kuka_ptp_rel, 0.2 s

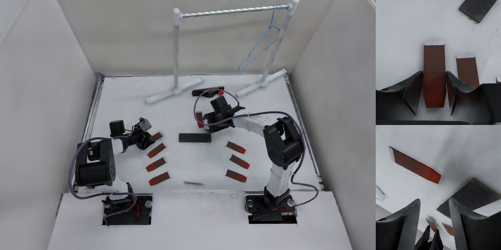R joints 31 108 71 -24 2 99, 374 -45 56, 41 21 -89, -83 -31 -46, 43. L joints 9 90 29 10 53 41, 310 229 34, 49 -74 -47, -81 -58 6, 33. Camera -162 53 978, 50 -1 -87, -1 -100 0

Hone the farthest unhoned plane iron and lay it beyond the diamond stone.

R: PTP_REL {A1 -2.70, A2 -2.91, A3 -3.60, A4 4.24, A5 -6.93, A6 -7.01}
R: GRIP(43.7)
L: PTP_REL {A1 -2.83, A2 -1.40, A3 0.90, A4 -0.23, A5 1.70, A6 -1.49}
L: GRIP(0.0)
